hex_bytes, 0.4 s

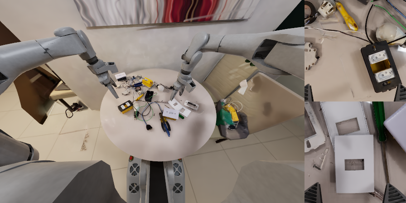R 195 531 481, -3 100 5, -84 0 -54, 93. L -277 452 471, 16 98 6, 35 0 -94, 119. Base. Head 0 51. Camera 625, 0 77 63, 100 1 0

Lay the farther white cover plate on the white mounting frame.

91180D86C7F78B177B37080080080080080080002B800800800800800
